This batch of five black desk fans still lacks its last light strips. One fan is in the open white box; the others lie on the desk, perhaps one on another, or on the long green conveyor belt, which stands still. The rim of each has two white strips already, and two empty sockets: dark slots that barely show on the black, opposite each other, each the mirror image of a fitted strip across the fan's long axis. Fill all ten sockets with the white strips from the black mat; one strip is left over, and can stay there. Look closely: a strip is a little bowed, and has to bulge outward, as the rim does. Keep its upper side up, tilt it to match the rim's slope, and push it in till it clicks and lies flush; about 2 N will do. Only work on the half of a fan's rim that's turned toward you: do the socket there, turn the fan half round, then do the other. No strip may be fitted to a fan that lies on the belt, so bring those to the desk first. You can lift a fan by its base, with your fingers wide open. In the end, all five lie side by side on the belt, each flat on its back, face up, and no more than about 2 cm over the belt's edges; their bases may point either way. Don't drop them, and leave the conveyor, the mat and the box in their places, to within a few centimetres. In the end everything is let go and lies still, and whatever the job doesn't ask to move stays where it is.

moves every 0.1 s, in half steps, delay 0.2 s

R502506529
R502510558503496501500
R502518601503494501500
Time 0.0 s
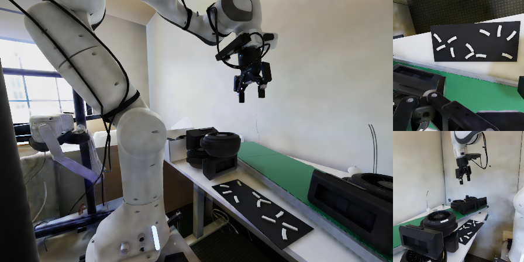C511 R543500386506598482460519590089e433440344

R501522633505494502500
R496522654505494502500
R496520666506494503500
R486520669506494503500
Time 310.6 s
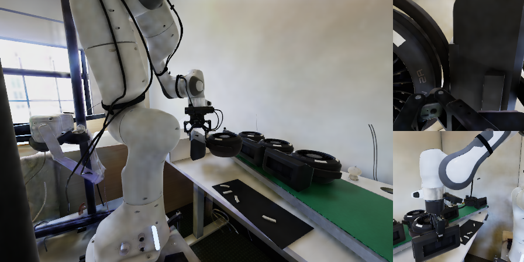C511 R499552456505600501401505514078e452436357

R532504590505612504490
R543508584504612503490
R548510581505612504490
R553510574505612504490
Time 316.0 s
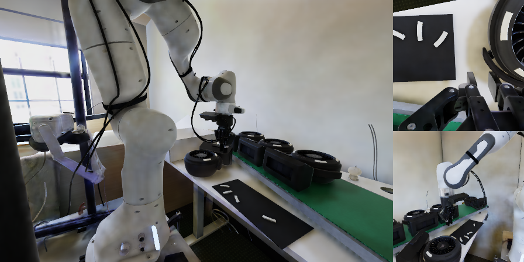C511 R529557420500600498445501583022e453435351

R518568356504378500500
R523582374503388501500
R528590387502398499500
R526590413502422499500
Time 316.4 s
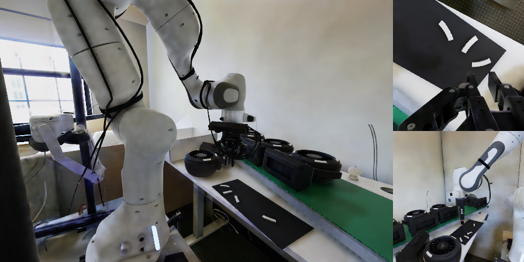C511 R532566397500600500407500536022e451436343

R524592435500440500500
R520582460497462499500
R516574478496476500500
R512556489496486500500
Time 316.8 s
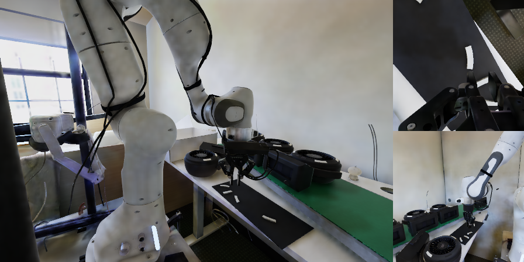C511 R534579386501600502400501504022e458436345

R511542494498492501500
R510524497
R511512499
R510504502
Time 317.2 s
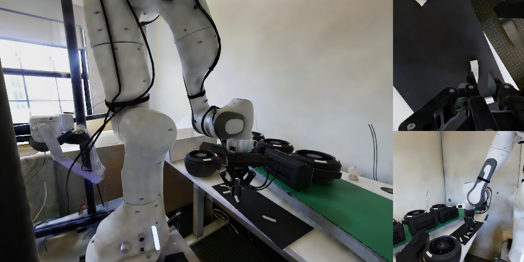C511 R535587384501600499400501500022e466435350

R511500503
R509498504
R509498504
R509498504
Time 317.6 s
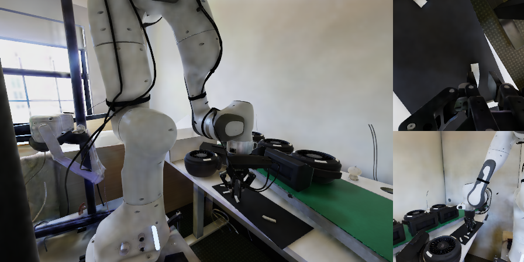C511 R535587384501600500400501499022e467436351

R508498502
R507500501
hold
hold
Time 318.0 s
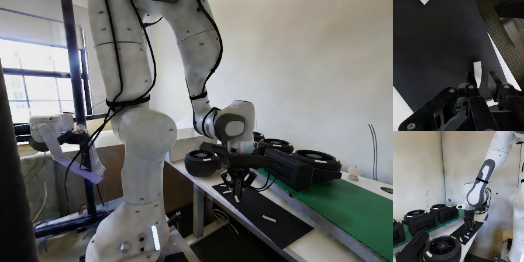C511 R536587385501600501400501499022e467436352

hold
hold
hold
R498502501
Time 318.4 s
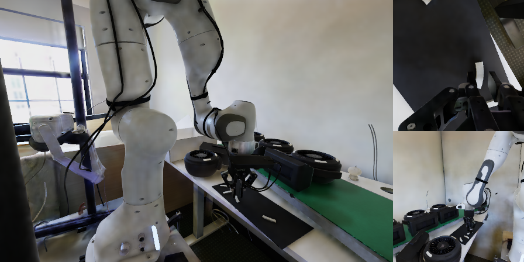C511 R536587385501600500400501498022e468436352

R498506501
R498510501
R501514502
R503514501
R503514501
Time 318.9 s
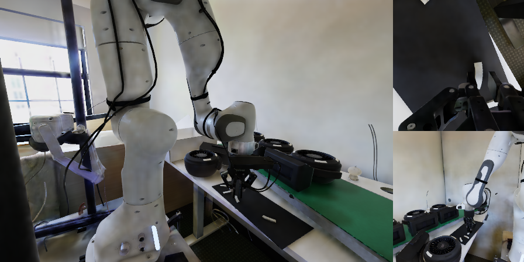C511 R536588385500600500400500499022e469436353

R504512500
R504510500
R503508501
R503504501
